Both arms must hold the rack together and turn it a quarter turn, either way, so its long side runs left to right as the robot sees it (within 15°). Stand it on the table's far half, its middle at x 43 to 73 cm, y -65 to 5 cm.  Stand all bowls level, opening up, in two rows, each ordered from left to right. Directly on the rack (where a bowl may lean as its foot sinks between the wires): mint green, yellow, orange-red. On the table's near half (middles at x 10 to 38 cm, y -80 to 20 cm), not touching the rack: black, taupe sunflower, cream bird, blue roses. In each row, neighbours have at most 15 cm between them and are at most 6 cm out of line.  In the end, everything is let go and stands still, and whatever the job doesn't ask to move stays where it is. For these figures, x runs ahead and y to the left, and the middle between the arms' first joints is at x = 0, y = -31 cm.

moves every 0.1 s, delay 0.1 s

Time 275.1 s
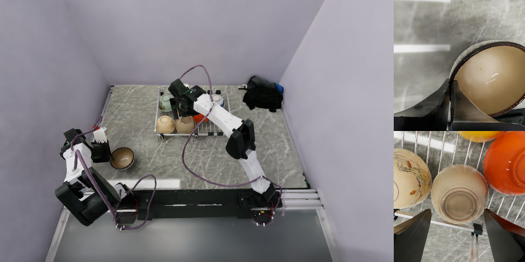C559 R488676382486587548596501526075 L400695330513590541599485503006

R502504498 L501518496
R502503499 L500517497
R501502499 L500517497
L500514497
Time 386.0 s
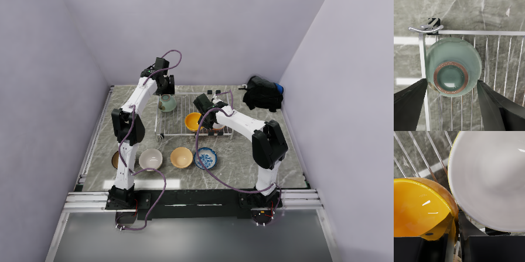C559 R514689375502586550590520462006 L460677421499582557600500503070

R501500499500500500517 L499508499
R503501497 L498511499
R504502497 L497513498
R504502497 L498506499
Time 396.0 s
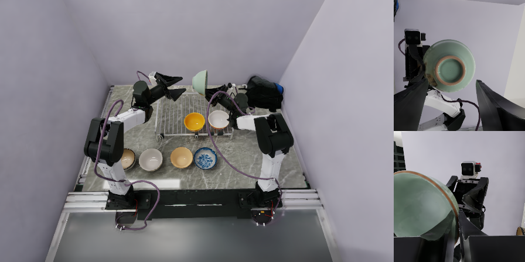C559 R510646399422481560476597500006 L482636399580491559486401504067

R453511534477506489494 L454541478500505533500
R440524534472509485494 L457546470498508533500
R433539523469510479494 L460544460497511530500
R435548515468511474494 L461541454496513527500
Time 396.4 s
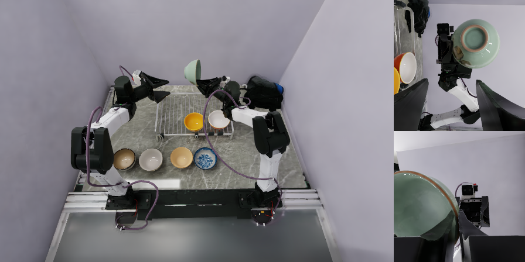C559 R496642411427495568483598488006 L467641394580512559511401506067

R445553503470511469494 L465532445497515523500
R453552493472511465494 L468524439498517519500
R462550478475509462494 L473513433500518514500
R468547465477507459494 L476504429502518510500
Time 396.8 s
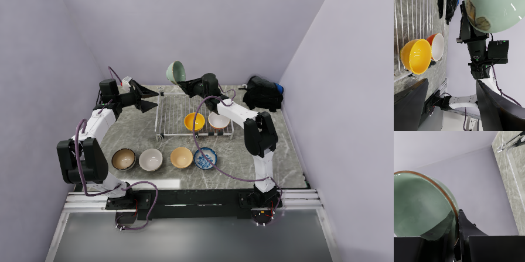C559 R479651413439529573505594467006 L455647380581529552528405511067

R478545450479505456494 L483498432503517506500
R487543440481503453494 L489495437503516503500
R501540430484501449494 L495495451504514501500
R513537424486500446494 L498496462504512499500
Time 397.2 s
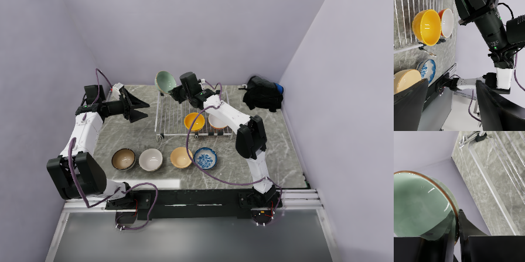C559 R470658400459558570536581454006 L449644364583534545533406508067

R527532420488498444494 L501499475504510499500
R538527419490496442494 L502499484504508499500
R538541437491497452494 L502498491505507499500
R535555456492498462494 L501498494506506499500
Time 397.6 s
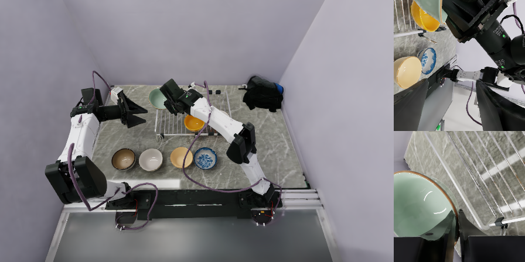C559 R471661380486574566568556453006 L448645359585534541533406509067

R529563474492500474494 L501497495506506499500
R525562485493501482494 L501497495506506499500
R516542490497501490494 L500498496506505499500
R508525494500500496494 L500500498505504500500
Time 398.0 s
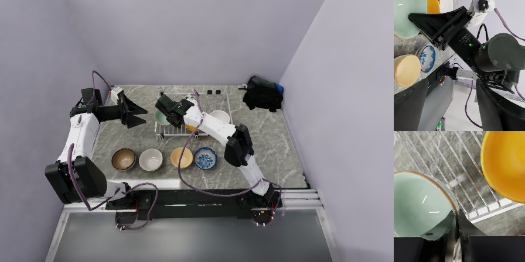C559 R478681374502580560578536450006 L449643358586532539532406505067

R505509496 L499503500503503500500
R505499495 L499504501
R505492495 L499504502
R507492493 L499503502
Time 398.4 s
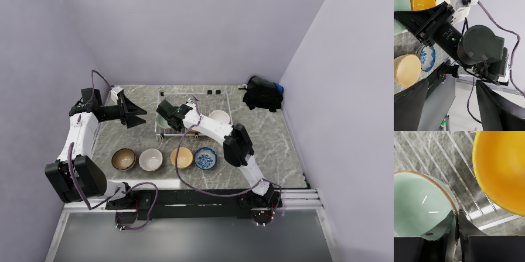C559 R477685375501579562578538450006 L449644357587531538532405502067

R509493492499500497494
R510493491499500497494
R509494491498500497494
R509494491498500497494
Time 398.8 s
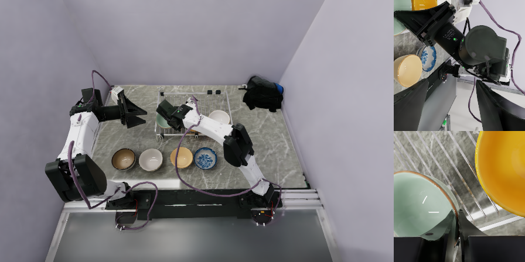C559 R477685375502579562578537450006 L449644357587531538532405501067

R506494493
R503495495
R500498497
hold
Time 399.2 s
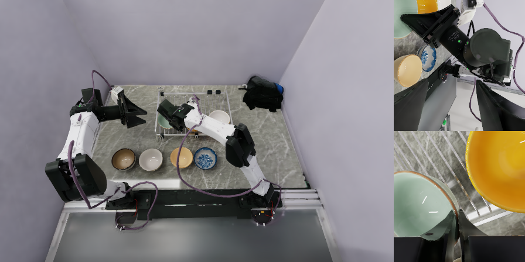C559 R480683373504579561579535449006 L449644357587531538532405501067

R499502500
R498501501
R498501501
R498501501
R498501501
R498501501
R498501501
R498501501
R498501501
